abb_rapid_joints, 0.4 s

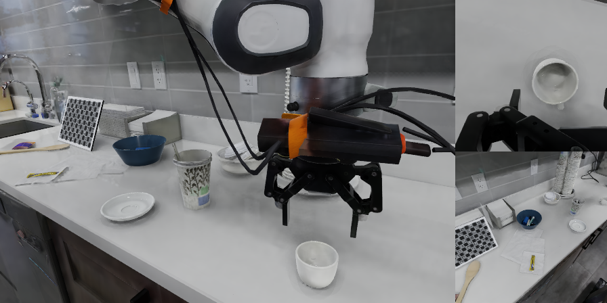R joints -22 30 -23 -97 13 124 -64, 501 -446 97, 0 0 -100, -26 97 0, 88. Camera 138 -575 349, 74 59 -33, 60 -79 -5
MoveAbsJ [-22.0,29.6,-23.1,-96.6,13.5,124.1,-64.0], vmax, fine, tool0;
g_MoveTo 88.0;

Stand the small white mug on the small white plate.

MoveAbsJ [-23.2,33.4,-21.4,-96.3,14.6,127.4,-69.1], vmax, fine, tool0;
g_MoveTo 87.7;
